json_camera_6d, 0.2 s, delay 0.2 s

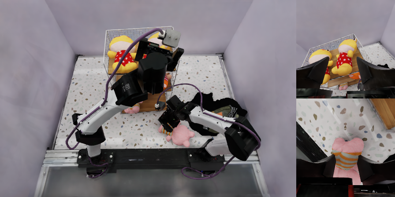R 117 160 961, -44 36 83, 56 -61 56, 61. L 31 -179 601, 12 -86 49, 96 22 15, 88. Camera 980, -1 -47 -88
{"right": {"position": [0.117, 0.160, 0.961], "rotation": [-0.705, -0.706, -0.068, 0.559, -0.612, 0.559], "gripper": 0.061}, "left": {"position": [0.031, -0.179, 0.601], "rotation": [0.234, -0.453, -0.860, 0.964, 0.219, 0.147], "gripper": 0.088}}

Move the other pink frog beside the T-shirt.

{"right": {"position": [0.116, 0.153, 0.959], "rotation": [-0.696, -0.711, -0.098, 0.555, -0.619, 0.556], "gripper": 0.021}, "left": {"position": [0.031, -0.180, 0.601], "rotation": [0.234, -0.453, -0.860, 0.965, 0.219, 0.147], "gripper": 0.089}}
